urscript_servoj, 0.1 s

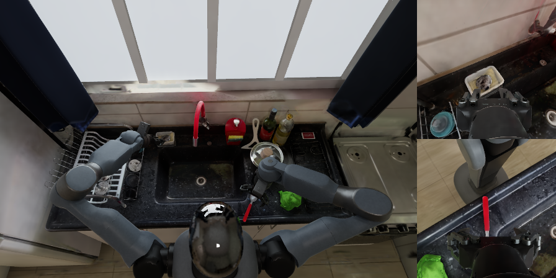R joints -104 -28 70 126 21 9 -69, 277 -200 78, -14 14 -98, 53 85 5, 103. L joints 105 48 -50 -90 -119 22 9, 637 269 112, 52 -27 -81, -46 -89 0, 45. Camera -84 23 1232, 54 -2 -84, -3 -100 0
servoj([-1.8110, -0.4933, 1.2202, 2.2066, 0.3651, 0.1509, -1.2025]) # right
rq_move(0) # right
servoj([1.8308, 0.8415, -0.8758, -1.5741, -2.0750, 0.3837, 0.1533]) # left
rq_move(143) # left

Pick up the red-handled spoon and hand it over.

servoj([-1.7932, -0.5386, 1.1966, 2.2132, 0.3468, 0.1778, -1.2146]) # right
rq_move(144) # left
